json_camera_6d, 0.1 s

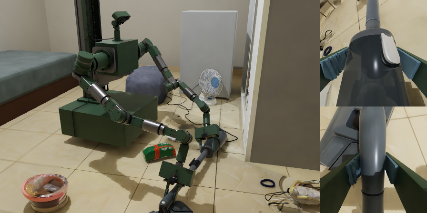R 44 416 1277, -29 95 -13, -89 -21 41, 38. L 293 267 1746, -6 86 -50, -82 25 52, 80. Base. Camera 918, 0 -94 -34
{"right": {"position": [0.044, 0.416, 1.277], "rotation": [-0.358, -0.228, -0.905, -0.889, -0.214, 0.405], "gripper": 0.038}, "left": {"position": [0.293, 0.267, 1.746], "rotation": [-0.577, -0.440, -0.689, -0.815, 0.252, 0.522], "gripper": 0.080}, "base": [0.000, 0.000, 0.000]}

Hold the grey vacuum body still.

{"right": {"position": [0.044, 0.416, 1.277], "rotation": [-0.359, -0.229, -0.905, -0.888, -0.214, 0.406], "gripper": 0.018}, "left": {"position": [0.292, 0.267, 1.744], "rotation": [-0.579, -0.439, -0.688, -0.814, 0.253, 0.523], "gripper": 0.060}, "base": [0.000, 0.000, 0.000]}
